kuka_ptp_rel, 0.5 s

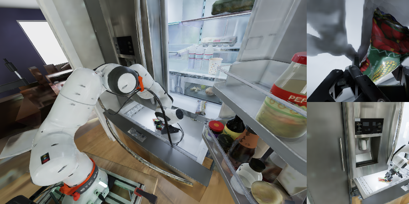R joints -28 46 -2 -109 66 130 -119, 555 -166 -175, 31 60 -74, -62 71 32, 53. Camera -74 -431 535, 76 34 -56, 34 -93 -10

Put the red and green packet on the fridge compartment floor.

PTP_REL {A1 0.07, A2 -12.38, A3 -5.58, A4 -8.57, A5 -0.64, A6 0.89, A7 6.84}
GRIP(14.1)
